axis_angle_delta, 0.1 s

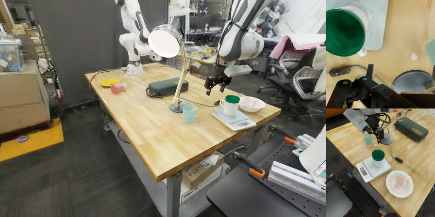R 499 -109 158, 16 -1 -99, 16 99 2, 87. Camera 11 560 508, 72 -50 -49, -58 -82 -2

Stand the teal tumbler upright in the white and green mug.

position: 1.7 4.0 -1.3; rotation: -0.36 -0.92 -0.14 3.4; gripper: 8.8
